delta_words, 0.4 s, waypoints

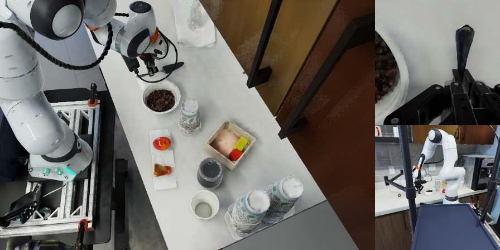R -152 1015 755, -2 100 -1, -45 0 89, 9. Camera 1049, 0 89 45, 100 0 0

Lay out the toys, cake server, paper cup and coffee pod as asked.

R down 8 away 6 tipaway 1 cw 1 tipright 1 open 21
